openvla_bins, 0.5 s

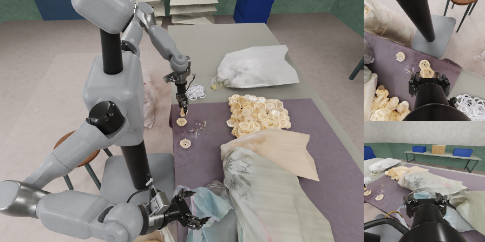R 72 285 737, 74 10 66, 46 65 -61, 88. L 8 -57 1302, 7 85 53, -39 -46 80, 59. Camera 991, 0 -67 -74

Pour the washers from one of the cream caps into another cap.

128 128 128 128 128 128 255 128 136 122 147 193 159 141
